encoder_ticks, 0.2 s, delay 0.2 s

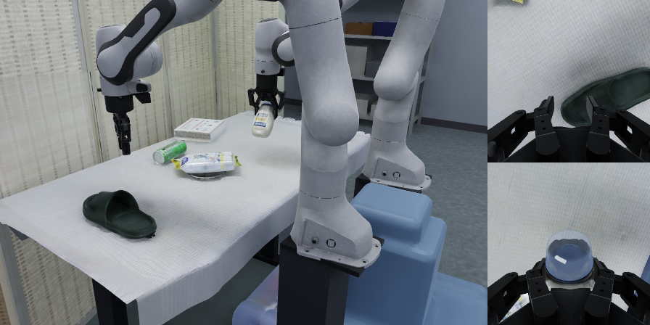R joints 6 -12 12 -149 -3 139 49, 413 -131 183, 4 -7 -100, -96 -27 -2, 56. L joints 33 13 -19 -120 5 133 85, 557 396 177, 0 0 -100, -88 48 0, 45. Camera -375 1088 573, 55 -75 -37, -81 -59 0
2112,1917,2188,350,2012,3625,2609,56,2421,2196,1836,681,2108,3557,3012,45

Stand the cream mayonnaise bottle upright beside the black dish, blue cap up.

2109,2092,2297,539,1661,3500,2955,16,2421,2196,1836,681,2108,3557,3012,45
